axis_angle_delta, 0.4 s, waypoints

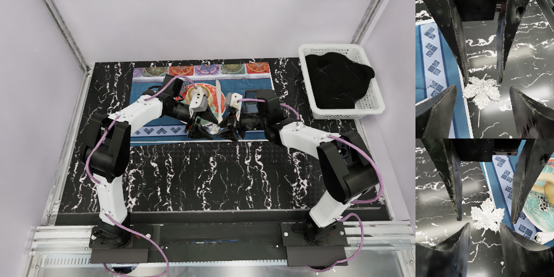R 319 -19 150, 17 94 -30, 98 -18 -1, 32. L 324 6 148, -23 -93 -29, -97 23 2, 61. Camera -196 4 982, 50 2 -87, -1 -100 -3

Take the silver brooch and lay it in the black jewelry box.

right position: -0.1 -0.1 -0.1; rotation: -0.26 0.93 -0.26 0.4; gripper: 2.0
left position: -0.1 0.0 0.0; rotation: 0.75 -0.63 0.21 0.4; gripper: 6.0
